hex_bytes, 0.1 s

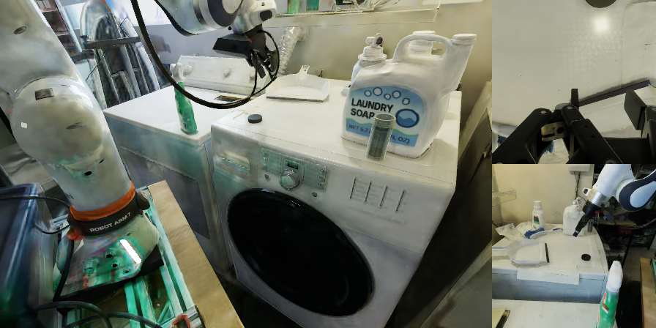R 56 203 812, 33 90 29, -63 -2 78, 50. Camera 342, -5 56 83, 100 8 0

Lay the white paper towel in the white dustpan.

7CF86D8847C67B979982B
